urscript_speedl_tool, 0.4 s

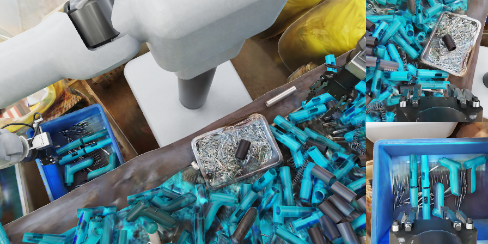R -445 1074 67, 10 99 3, 38 -1 -92, 41. L 347 768 159, -19 91 -37, -70 14 70, 49. Camera 973, 0 99 16, 100 0 0

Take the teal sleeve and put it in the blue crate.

speedl(in_tool([-0.012, 0.001, -0.039, 0.00, -0.08, -0.02]), a=5) # right
rq_move(133) # right
speedl(in_tool([0.000, 0.000, 0.000, 0.00, 0.00, 0.00]), a=5) # left
rq_move(111) # left
